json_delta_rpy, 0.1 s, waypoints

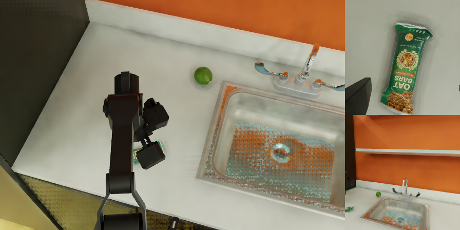R 390 116 251, 25 -8 -97, -70 -71 -12, 64. Camera -63 -103 1200, 49 15 -86, 30 -95 0

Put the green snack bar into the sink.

{"arm": {"position": {"x": -2.5, "y": 21.3, "z": -38.4}, "rotation": {"roll": -1.6, "pitch": 4.3, "yaw": -8.9}, "grip": 0.77}}
